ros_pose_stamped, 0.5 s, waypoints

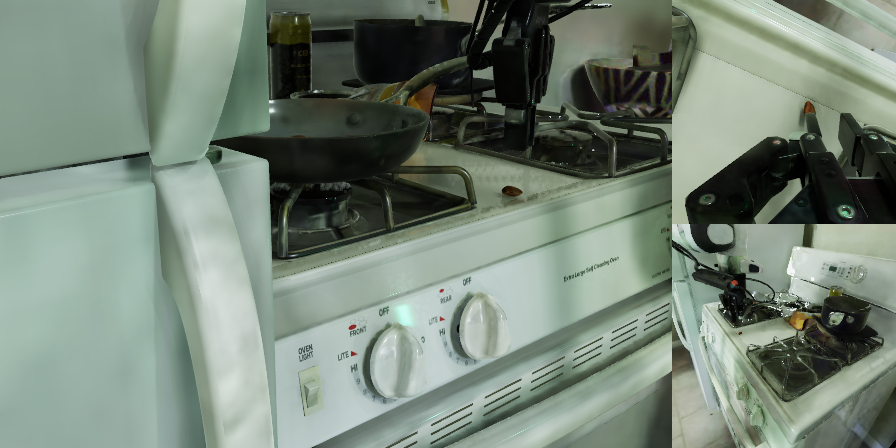R 446 179 61, -2 3 -100, -36 93 3, 22. Camera 57 775 194, 69 -66 -30, -69 -73 0
pose: {position: {x: 0.4461, y: 0.1790, z: 0.0608}, orientation: {x: 0.182, y: -0.983, z: -0.014, w: 0.006}}
gripper: {position: 0.0218}

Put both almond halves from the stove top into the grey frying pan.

pose: {position: {x: 0.4527, y: 0.1761, z: 0.0114}, orientation: {x: 0.208, y: -0.978, z: -0.006, w: 0.009}}
gripper: {position: 0.0221}
